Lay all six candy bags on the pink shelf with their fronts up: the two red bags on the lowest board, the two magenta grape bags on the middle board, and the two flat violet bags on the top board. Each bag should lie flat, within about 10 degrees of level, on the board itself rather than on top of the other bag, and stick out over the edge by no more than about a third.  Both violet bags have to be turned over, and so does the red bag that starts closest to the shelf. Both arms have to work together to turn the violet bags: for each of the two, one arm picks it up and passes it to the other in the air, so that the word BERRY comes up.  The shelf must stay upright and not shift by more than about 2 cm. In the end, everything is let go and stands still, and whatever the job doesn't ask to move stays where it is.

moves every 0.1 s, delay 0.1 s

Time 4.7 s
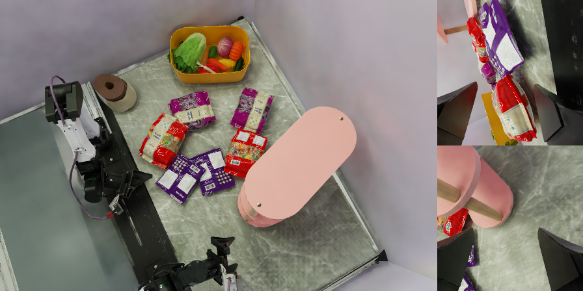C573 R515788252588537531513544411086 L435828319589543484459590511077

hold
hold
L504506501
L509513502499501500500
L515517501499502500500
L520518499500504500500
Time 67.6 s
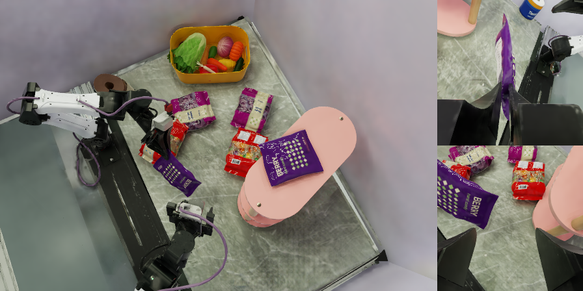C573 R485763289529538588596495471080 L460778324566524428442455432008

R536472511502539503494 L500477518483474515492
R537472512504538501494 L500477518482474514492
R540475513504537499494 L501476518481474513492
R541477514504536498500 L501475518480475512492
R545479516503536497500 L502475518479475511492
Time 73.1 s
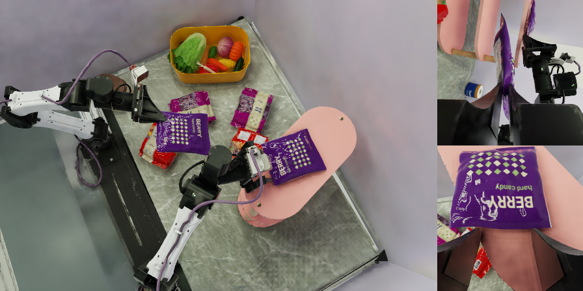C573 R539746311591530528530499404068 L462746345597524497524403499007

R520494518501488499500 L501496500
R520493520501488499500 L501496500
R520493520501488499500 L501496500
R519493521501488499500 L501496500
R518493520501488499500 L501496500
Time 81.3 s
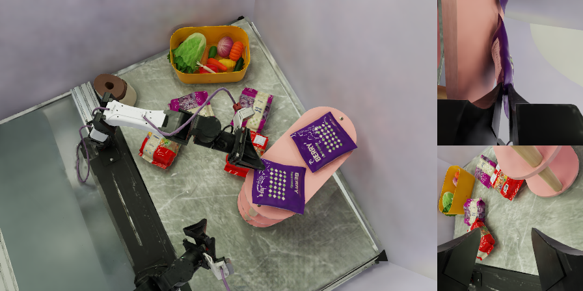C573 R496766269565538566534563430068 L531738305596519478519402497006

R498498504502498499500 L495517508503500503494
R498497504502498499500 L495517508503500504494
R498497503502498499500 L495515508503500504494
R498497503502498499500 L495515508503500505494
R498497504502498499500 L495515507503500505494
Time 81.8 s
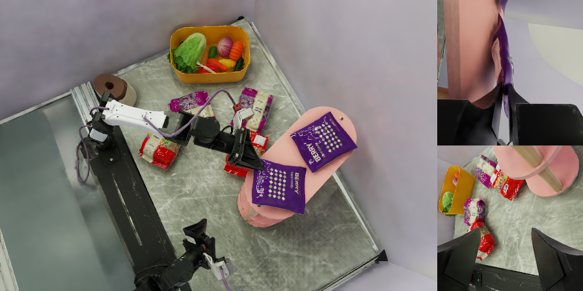C573 R496766269565538566534563430068 L531739305596517477517401498006

R498497504502498499500 L495515508503500505494
R498498504502498499500 L495515508503500505494
R498497503502498499500 L495515508503500505494
R498497503502498499500 L495515508503500505494
R498498504502498499500 L494514508503500506494
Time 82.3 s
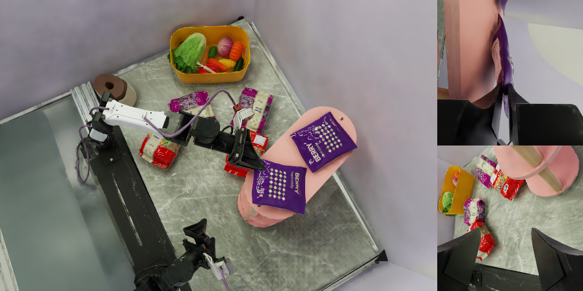C573 R496766269565538566534563430068 L531739305596517477517401498006

R498497504502498499500 L495514507503500506494
R498497504502498499500 L496514506503500506494
R498497503502498499500 L496514506503500506494
R498497503502498499500 L496514506503500506494
R498497504502498499500 L496514506503500506494
R498497504502498499500 L496514505503500505494
R498497504502498499500 L497514504503499505494
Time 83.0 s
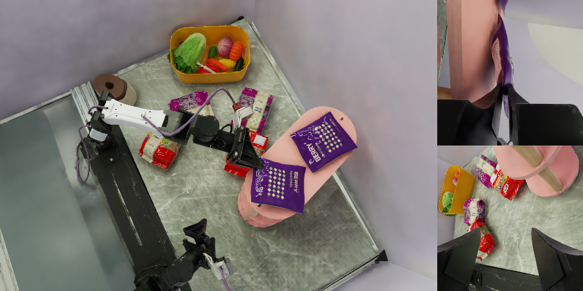C573 R496766269565538566534563430068 L530739306596517477517401497006

R498498503502498499500 L499515502503500505494
R498497503502498499500 L501515501503500504494
R498497504502498499500 L501515500502500504494
R498497504502498499500 L501515500502500504494
R498497504502498499500 L501515500503500504494
R498497503502498499500 L501515500503500504494
R498497503502498499500 L501515500502500504494
R498497504502498499500 L501515500502500504494
R498497504502498499500 L501515500502500504494
R498497504502498499500 L502515500502500504494
R498497503502498499500 L502516500503500504540
R498498503502498499500 L502516500502500504540
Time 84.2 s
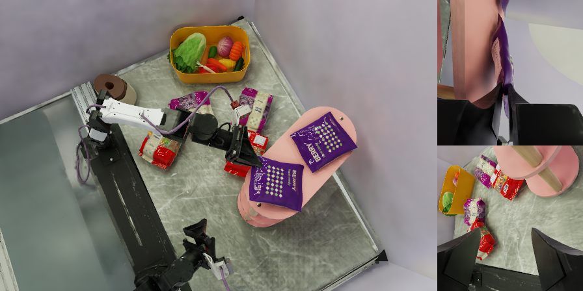C573 R496766269565538566534563430068 L530739307596518477518402497008

R498498504502498499500 L502515499502500504540
R498497504502498499500 L502505499501500500527
R498498504502498499500 L502499498500500498523
R498497503502498499500 L502502498500500500515
R498497504502498499500 L494509500
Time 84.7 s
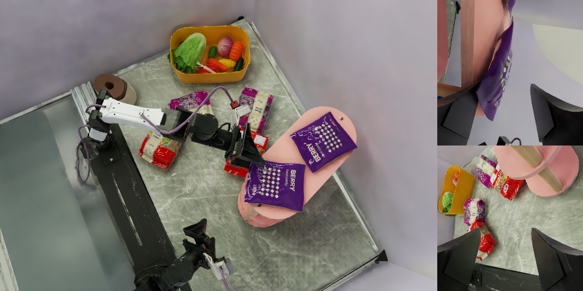C573 R496766269565538566534563430068 L529740308595520478520402496067

R498497504502498499500 L486510501
R498497504502498499500 L477512503
R499497503502498499500 L473515504
R499497503 L470518504
R498498503 L469513504
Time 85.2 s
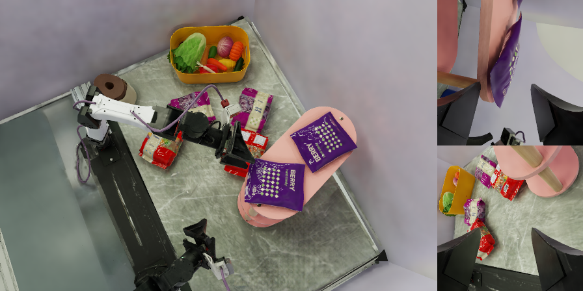C573 R496766269565538566534563430068 L521744310595524478523403495068

R498498503 L463504504501500496500
R498498503 L459493504501501492500
R498498503 L465500500512502489500
R498498503 L475511498524503488500
R498498503 L488526492536505488500
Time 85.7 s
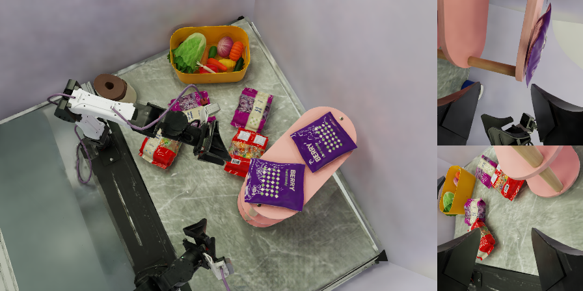C573 R496766269565538566534563431068 L504754315594528480526404485068

R498498503 L497538487544507489500
R498499503 L501542488549508490500
R498500502 L503540491551508490500
L506538494552508490494
L508540495553508491494
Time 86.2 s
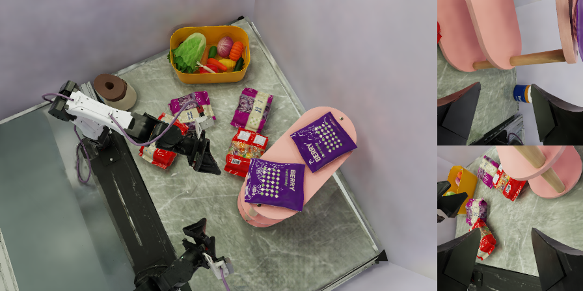C573 R495766269565536567535564432068 L499771312593532484514426435068

L510544496553508492490
L511546496554508494494
L511545497554508495491
L511541498553508495495
L510538499553508495492
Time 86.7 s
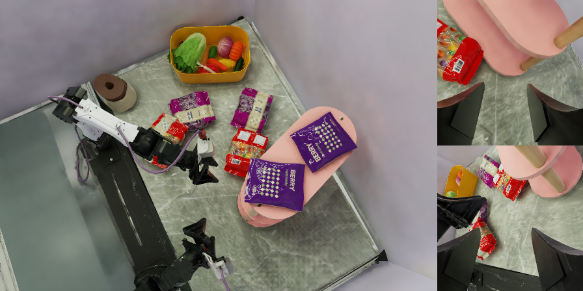C573 R495766269564536567535564432068 L499789313593536492500479402054

L509537499553508496494
L509535499553508497494
L509534498553508497500
L509532499552509498500
L508532499552509498500
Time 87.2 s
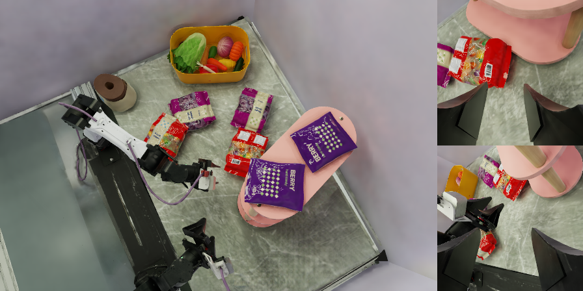C573 R495766269564536567535564432068 L500803314593538501487535407048

L508531497552509499500
L508530496552509500500
L509530494551510500500
L508529494551510501500
L509530495547509501500
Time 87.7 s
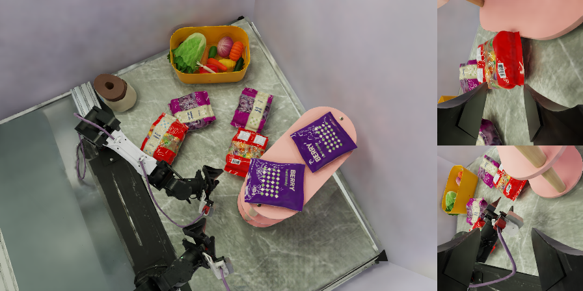C573 R495766269564536567535564432068 L502815316592537510473581448048

L510530495544508501500
L511528498532506500500
L512525500522504498500
L509514499511502496500
L507506498505500495500
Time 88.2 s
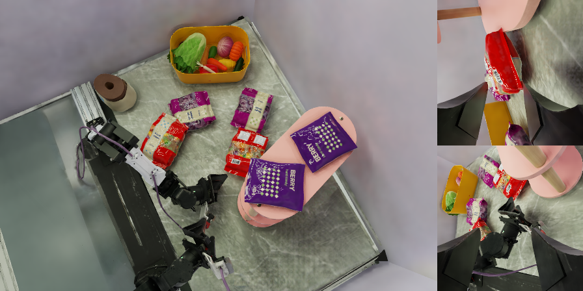C573 R495766269564536567535564432068 L505827317592537516464593493048

L503502497501499496500
L502503498500498496500
L501504498499498497500
L501505498499498497500
L501506498499498497500
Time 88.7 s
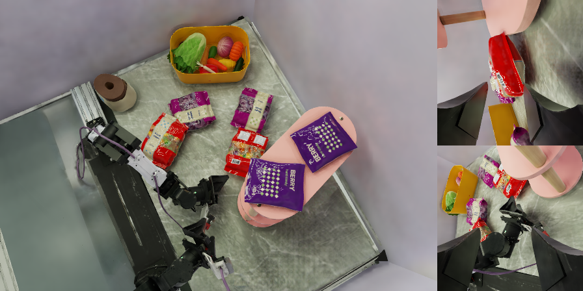C573 R495766269564536567535564432068 L506826317593534515466594497048

L501506498499498497500
L501506498499498498500
L500507498499498498500
L500507498499498498500
L500507498499498498500
L500507498499498498500
L500507498499498498500
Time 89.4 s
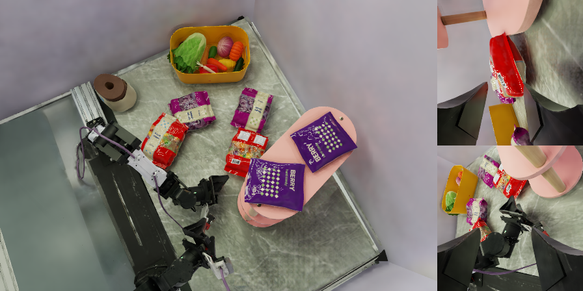C573 R495766269564536567535564432068 L506826317593534515466594497048

L500507498499498498500
L501504499
hold
L501497499498499498500
L501497498
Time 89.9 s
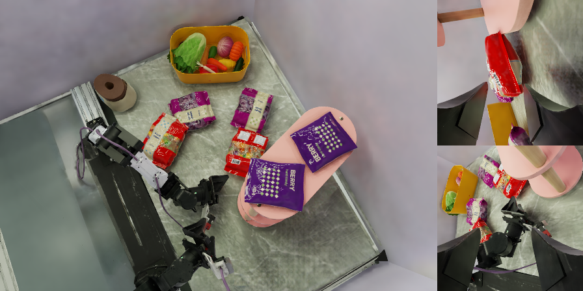C573 R495766269564536567535564432068 L506828318593533517467594497048

L501497498
L501498498
L501498498
L501498498
L501498498
L501498498
L506505504
L510512510
L514517516
L518519519
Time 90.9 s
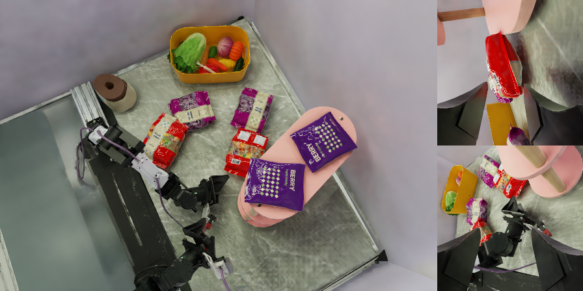C573 R495766269564536567535564432068 L507830319593532518468595495048

L521514520499502500500
L522509517499504500500
L523504513499505500493
L524500511499505499493
L520497505499505499495
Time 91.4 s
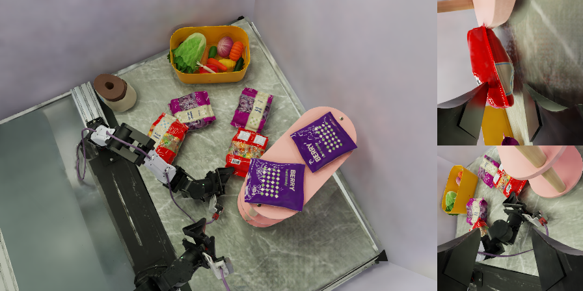C573 R495766269564536567535564432068 L512836327592534519467594494045

L516495499500505498500
L511495497500504499494
L510495497500503499494
L509495499500502499488
L509495499500502499492
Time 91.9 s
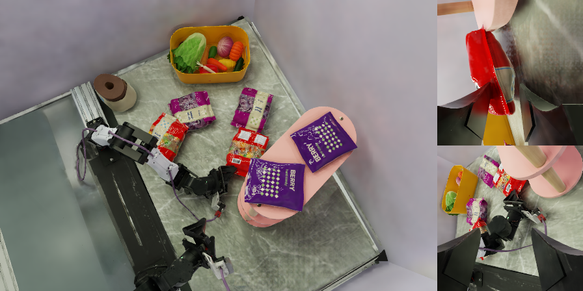C573 R495766269564536567535564432068 L515836328593533517467594495035

L509496500500502499487
L510496501500502499492
L510496502499502499486
L510496502499502499491
L510496503500502499488
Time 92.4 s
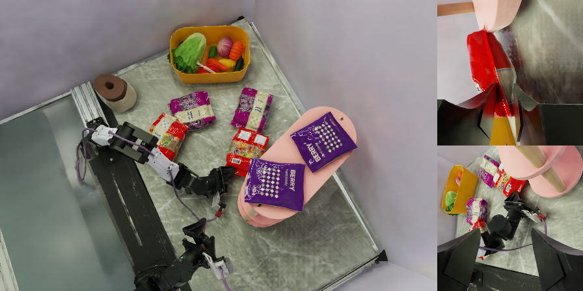C573 R495766269564536567535564432068 L516836329593533517468594495019

L509499503500502500492
L509499504500502501484
L508501504501502501486
L507503504501502502488
L505507504502502504490
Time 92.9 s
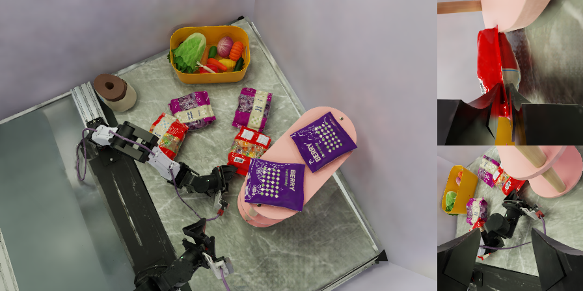C573 R495766269564536567535564432068 L518833330594528517473596492008

L503509503502502505492
L503510502503503506493
L502496503504502503493
L501482503505502499493
L499465503506502495494
L497449502506502492494
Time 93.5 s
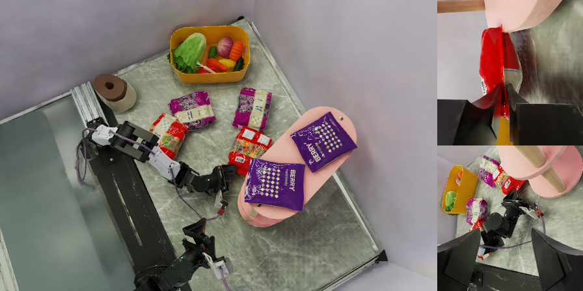C573 R495766269564536567535564432068 L518832330595527517474596493006

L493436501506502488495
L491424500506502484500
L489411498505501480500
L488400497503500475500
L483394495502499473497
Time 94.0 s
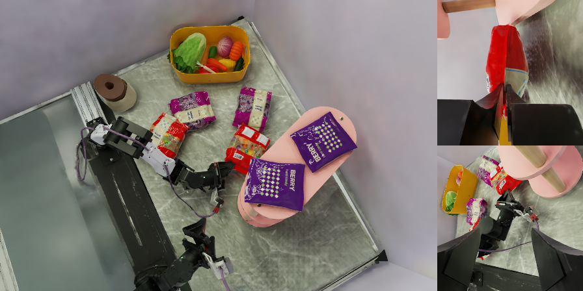C573 R495766269564536567535564432068 L514822332596523517477597503003

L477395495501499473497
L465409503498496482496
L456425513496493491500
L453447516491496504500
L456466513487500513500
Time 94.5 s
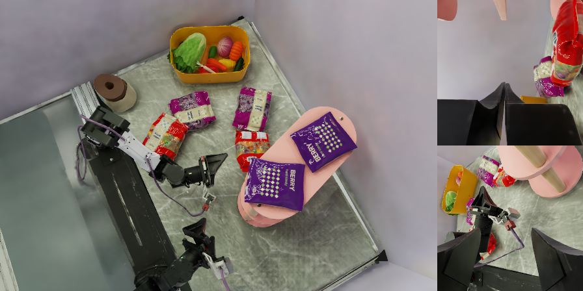C573 R495766269564536567535564432068 L505794332598503521497600500000

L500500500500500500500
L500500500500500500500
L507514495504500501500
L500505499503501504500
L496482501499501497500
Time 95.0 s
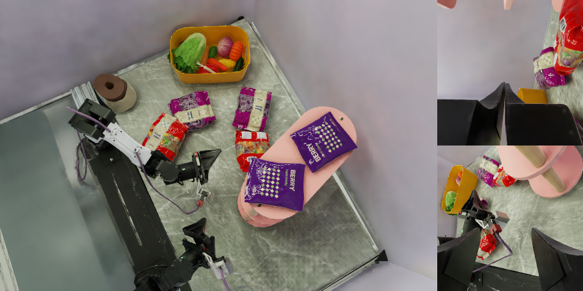C573 R495766269564536567535564432068 L501791334597507523494600496000

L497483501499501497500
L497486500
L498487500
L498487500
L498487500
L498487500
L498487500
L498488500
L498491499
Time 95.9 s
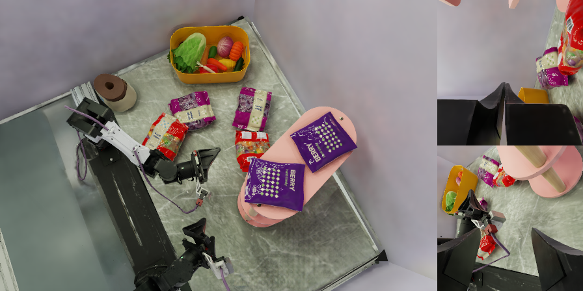C573 R495766269564536567535564432068 L501787335597505523496600494000

L500497499
L501502498
L501504498
L501504498
L501504498
L501504498
L501504498
L501504498
L501504499
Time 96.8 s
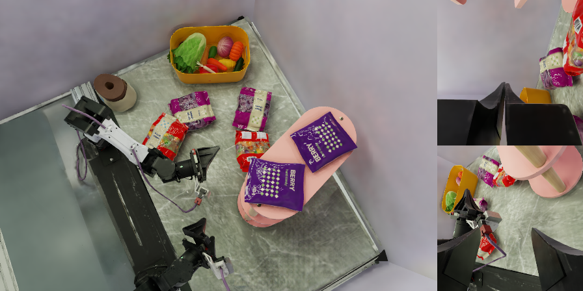C573 R495766269564536567535564432068 L500786335597504523497600494000

L501503499
L501503499
L501503499
L501502499
L501502499
L501502499
L501502499
L501502499
L501502499
L501502499
L501502499
L501502499
L501502499
L501502499
L500502499
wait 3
R500503500497497495500 L494501506499502502500
R499506501494494490500 L487500514498503504500
R498513501488489480500 L473499527496506508514
R497517502483485472500 L461494538492507509509
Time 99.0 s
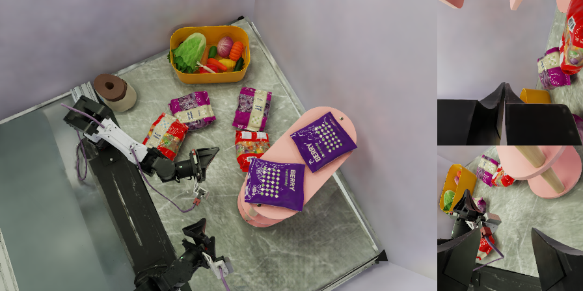C573 R495767269564536568539561431068 L499787335598508520493600496000

R499522504479481465500 L451489550487507509540
R502523504477480460500 L447493553484507510537
R507526507475480457495 L444504551482506513540
R510528509474480455495 L443514549482506515540
R514531513474479454490 L442520546481504515536
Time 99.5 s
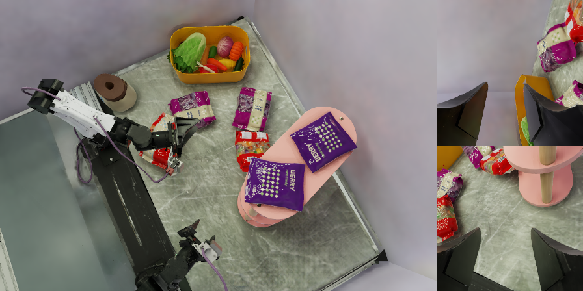C573 R491782273557532576575520436064 L479776357598515512488597479062

R518533515473480454493 L441523544481503515523
R522533518473480454489 L445525537482501513505
R523530521473478454493 L450525531482499512500
R526529525473478455490 L462526520485500511500
R527527527474477455494 L471525513487500510500
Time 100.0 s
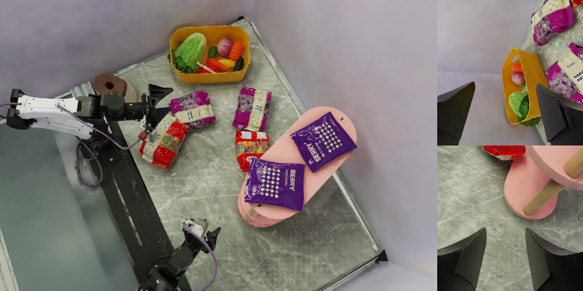C573 R496800277551534579585469458051 L460775375597522513484591463084

R525526534474474456495 L484520503490501508500
R524526538474471457500 L492514498493502506500
R526521545476471456500 L498509496495502503500
R529516550478471454500 L499504498496500501500
R535499554485475451500 L499501499497500500500
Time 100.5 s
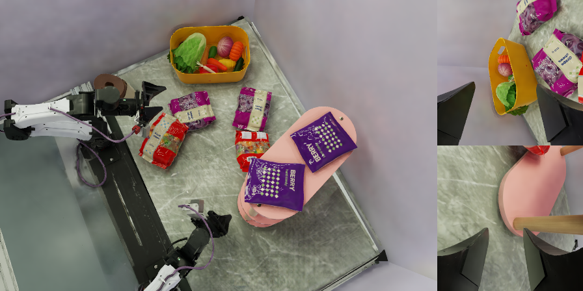C573 R505821286543548577571430503046 L454780377595530510477587456084

R541481558491478449500 L499500500497499500500
R545462563499483452500 L499500501497499500500
R545454565504488457500
R536459557505493468500 L500499500497499499500
R529470548504496477500 L500499501497499499500
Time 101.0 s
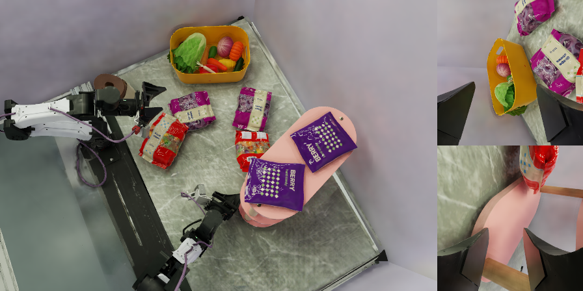C573 R520825306545540580529409530046 L454781377595531510477587456084

R519478531503499485500
R512483519503500490500
R505488509502500494500 L500498501
R504489507502500496500 L500498501
R503491506501500497500 L500498501
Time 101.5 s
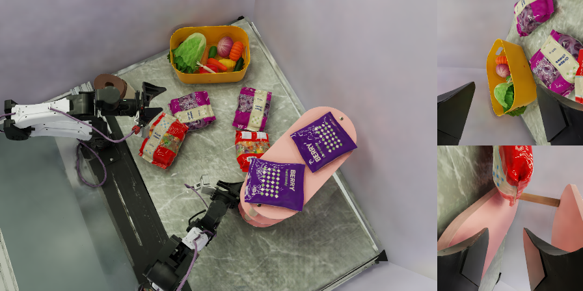C573 R524822312547534581519406529046 L454781377595531509477586455084

R503492506501500497500 L500498502
R503492506501500497500 L500498502
R503492506501500497500 L500498501
R503492506501500497500 L500498501
R503492506501500497500 L500498501
R503493506 L500498501
R502494505 L500498501
R501498502 L500498501
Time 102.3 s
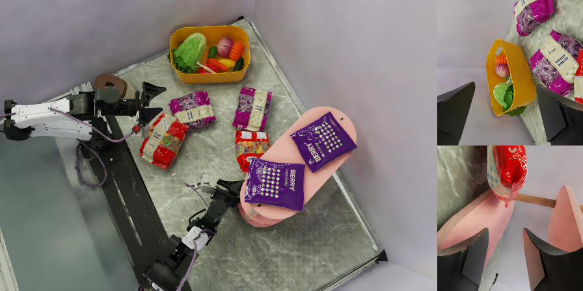C573 R525820314548532582516405528046 L454781377595531509477586455084

L500498501
L500498501
L500498501
L500498501
L500498501
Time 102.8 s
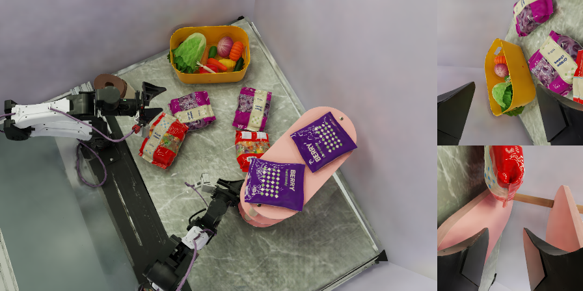C573 R525820314548532582516405528046 L454781377595531509477585453084

L500498501
L500498501
L500498501
L500498501
L500498500
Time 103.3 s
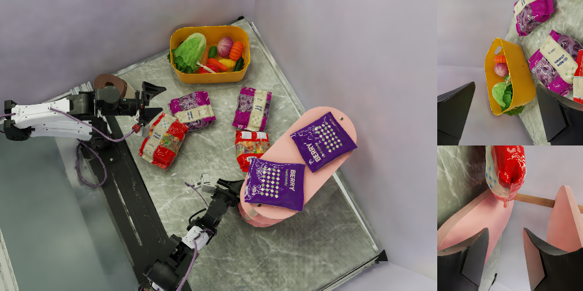C573 R525820314548532582516405528046 L454781377595531510477585453084

L500498500
L500498499
L500498499
R502501507 L500498499
R504502514501500500500 L500498499
R506504519502501500495 L500498499
R506504520502501500495 L500498499
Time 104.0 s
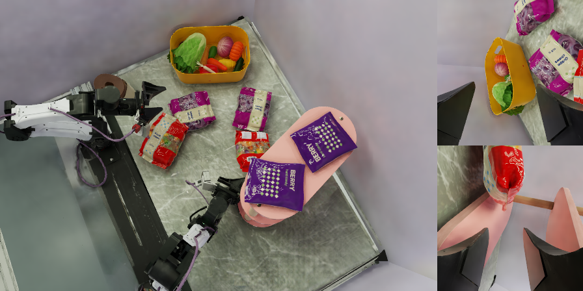C573 R526820318548532582515405528045 L454781377595530510478585453084

R506504517502501501489
R507502516503501501492
R508502515503502502488
R507503514503502502493
R504503510503502502495
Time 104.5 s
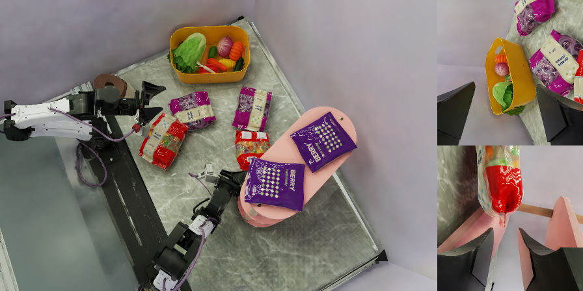C573 R528822325548530582514405526029 L454781377595530510478586453084

R503503508503501502500
R504503506503501503500
R505502507503501503500
R504501506502501503500
R502500503502501502500
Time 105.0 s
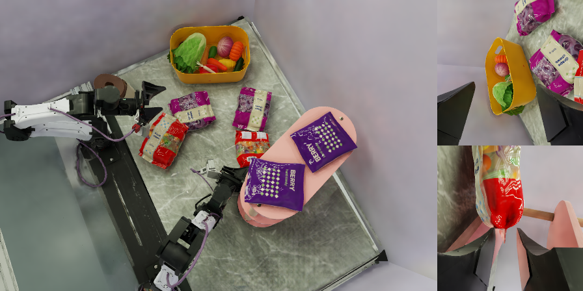C573 R530823328549529583514404525029 L454781377595530510478586453084

R500501501502501502500
R499503500501501503490
R500503501501501503490
R500503501501501503486
R501503502501501503492
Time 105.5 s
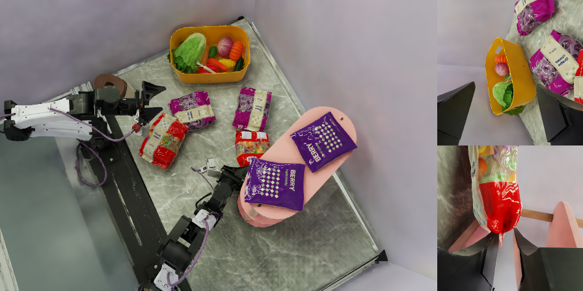C573 R530822329549528583514404524019 L454781377595530510478586453084

R500504502501501503490
R500502503501501502494
R500501503501501502489
R500499503501501502493
R501498502
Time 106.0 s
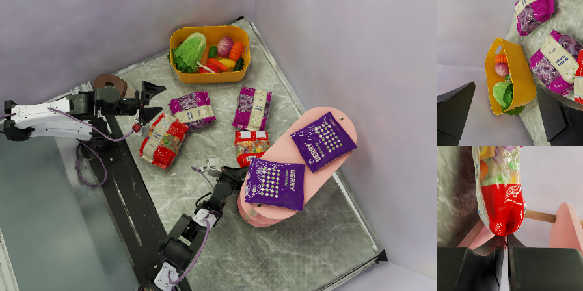C573 R530824330549529582515404525004 L454781377595530510478586453084

R501498501
R501498501
R501498501
R501498501
R500498501
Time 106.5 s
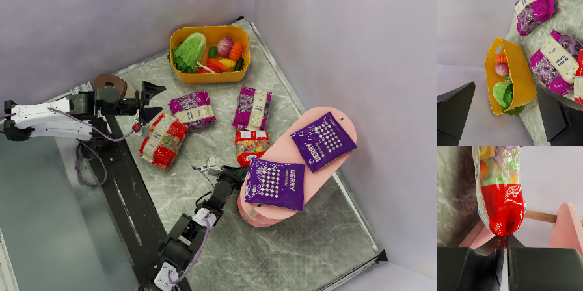C573 R530824330549529582516404524003 L454781377595530510478586453084

R500498500
R500498500
R500498500
R500498500
R500497500
R500498500
R500497500
R500497500
R500497500
R500498500
R500497500
R500498500
R500498500
R500498500
R500497500
R500497500
R500498500
R500497500
R500498500
R500497500
R500498500
R495490500505499496498
R491482501509499493498
R481472500513499490498
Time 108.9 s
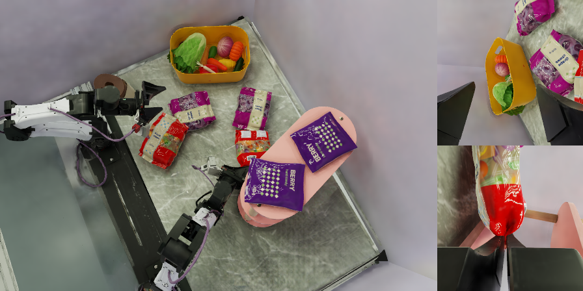C573 R530824330550529582517404524003 L454781377595530510478586453084

R471463499517499487498
R465453498519499487498
R464442497520500486498
R467432495521501487498
R470423492521502487498
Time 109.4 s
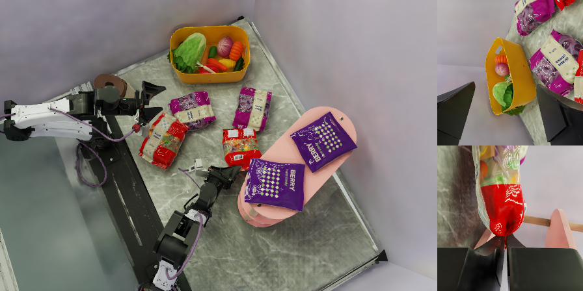C573 R517825331547524585512403521003 L454781377595530510478586453084

R473413490521503488498
R474409489521503488498
R474412487519504490498
R474423485515504492498
R477434484511503494498
